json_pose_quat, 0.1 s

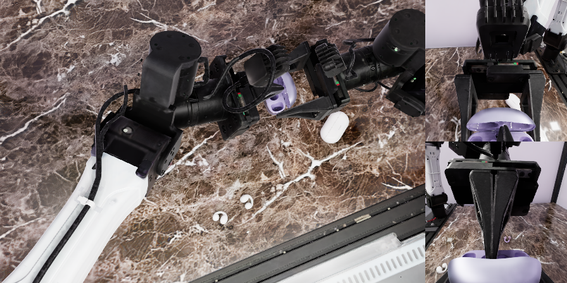R 272 -62 185, 8 100 -2, 100 -8 0, 64. L 271 -53 211, -8 -92 -38, -100 6 4, 0. Camera 135 98 757, 18 -7 -98, -37 -93 0
{"right": {"position": [0.272, -0.062, 0.185], "rotation": [0.474, -0.527, -0.483, -0.513], "gripper": 0.064}, "left": {"position": [0.271, -0.053, 0.211], "rotation": [0.420, 0.576, -0.597, 0.369], "gripper": 0.000}}

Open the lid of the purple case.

{"right": {"position": [0.272, -0.062, 0.182], "rotation": [0.475, -0.531, -0.484, -0.507], "gripper": 0.023}, "left": {"position": [0.269, -0.052, 0.236], "rotation": [0.427, 0.552, -0.600, 0.390]}}
